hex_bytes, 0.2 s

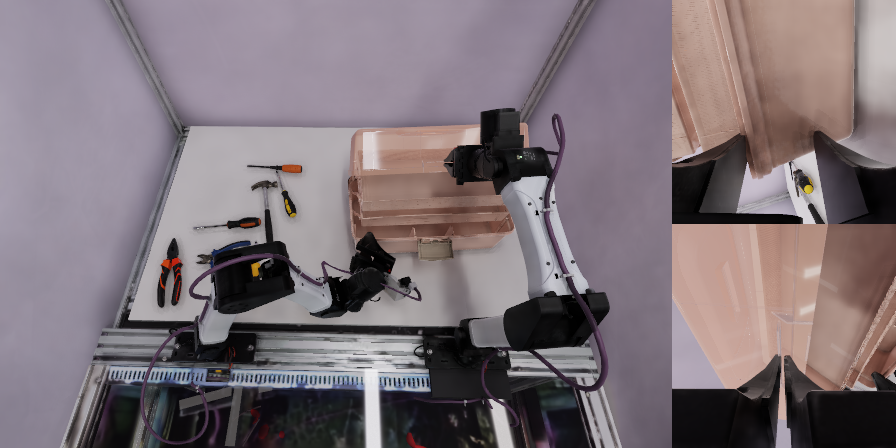R 253 642 553, 3 74 68, 3 67 -74, 4. L 77 861 461, 46 29 84, -13 96 -27, 59. Camera 944, -1 85 52, 100 1 0

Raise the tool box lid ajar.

7FD7B58167E57FC801FFF8007F77FD800800800600
